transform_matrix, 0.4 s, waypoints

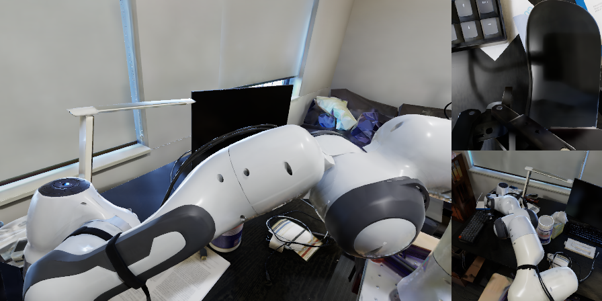R 635 557 25, 8 29 -95, 99 -11 6, 88. Camera 235 553 596, 50 -73 -47, -80 -60 8
matrix: 0.089 0.992 0.085 0.635 0.951 -0.109 0.288 0.557 0.295 0.055 -0.954 0.025; gripper: 0.088

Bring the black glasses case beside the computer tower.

matrix: 0.081 0.991 0.107 0.640 0.957 -0.107 0.269 0.556 0.278 0.081 -0.957 0.023
